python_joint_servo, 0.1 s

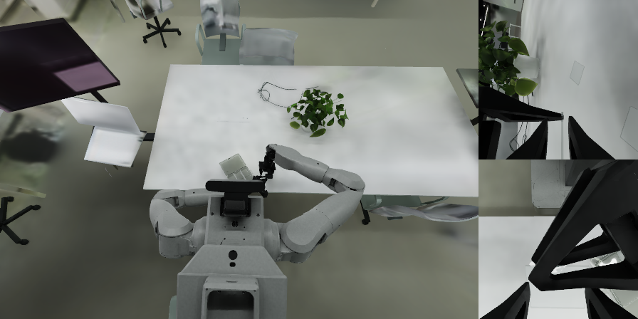R joints -62 -54 90 106 5 39 81, 400 -162 122, -41 9 -91, 1 100 10, 47. L joints 30 34 -85 -112 -37 27 4, 374 -169 125, 54 -77 -33, -40 11 -91, 18. Camera 1 -17 1339, 38 2 -92, 3 -100 -1
right.servo_j([-1.075, -0.938, 1.562, 1.855, 0.090, 0.672, 1.422])
right.gripper.move(0.047)
left.servo_j([0.525, 0.587, -1.487, -1.963, -0.652, 0.476, 0.062])
left.gripper.move(0.018)

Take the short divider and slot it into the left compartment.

right.servo_j([-1.076, -0.940, 1.561, 1.856, 0.088, 0.672, 1.424])
right.gripper.move(0.044)
left.servo_j([0.520, 0.586, -1.488, -1.962, -0.656, 0.477, 0.059])
left.gripper.move(0.000)
